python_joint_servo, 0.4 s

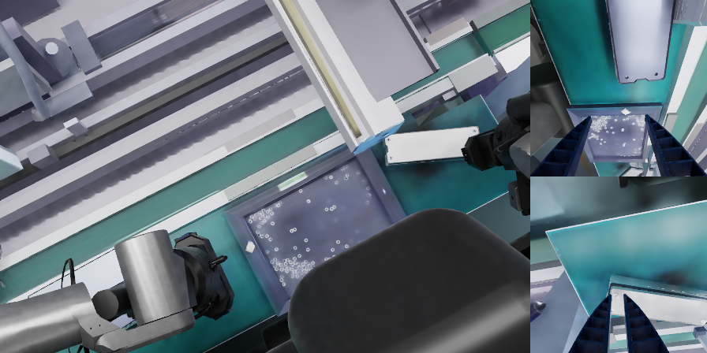R joints 28 -42 -8 -127 -38 78 109, 178 -385 47, 13 -2 -99, 17 99 0, 15. L joints -72 61 -97 -134 -125 -55 83, 201 101 95, 0 -21 -98, 100 0 0, 68. Camera 146 45 1145, 14 -8 -99, -47 -88 0
right.servo_j([0.488, -0.728, -0.133, -2.220, -0.665, 1.359, 1.902])
right.gripper.move(0.015)
left.servo_j([-1.259, 1.063, -1.696, -2.337, -2.180, -0.960, 1.441])
left.gripper.move(0.068)

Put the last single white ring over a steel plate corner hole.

right.servo_j([0.630, -0.752, -0.254, -2.401, -0.743, 1.410, 1.926])
right.gripper.move(0.030)
